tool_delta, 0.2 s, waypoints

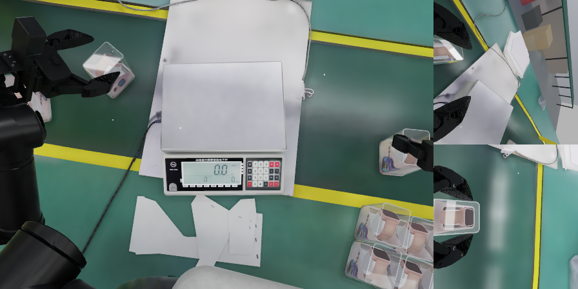R 463 907 207, 5 88 48, 100 0 -10, 67. L -226 773 356, 65 58 50, 61 0 -79, 92. Camera 1008, 0 98 21, 100 0 0

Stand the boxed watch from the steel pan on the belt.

R501500498500500498515
